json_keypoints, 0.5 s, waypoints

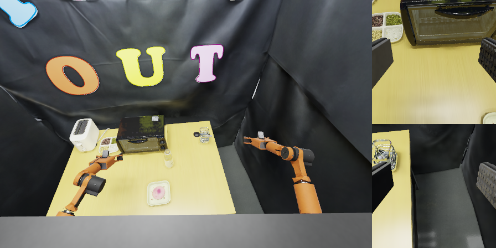R 613 -388 384, 73 2 -68, 0 -100 -2, 72. L 544 404 329, 73 2 -68, 2 -100 0, 72. Base. Camera 56 0 1147, 66 -1 -75, -1 -100 0
{"right": {"points": [525.9, -389.9, 466.2, 613.3, -341.8, 385.3, 613.6, -433.5, 383.1]}, "left": {"points": [456.2, 402.3, 411.0, 545.0, 358.5, 329.1, 543.1, 450.4, 329.4]}, "base": [0.0, 0.0, 0.000]}

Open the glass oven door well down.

{"right": {"points": [525.9, -389.8, 466.4, 613.3, -341.7, 385.5, 613.6, -433.4, 383.3]}, "left": {"points": [456.3, 402.3, 411.1, 545.1, 358.5, 329.2, 543.1, 450.4, 329.5]}, "base": [24.2, 1.4, -0.003]}
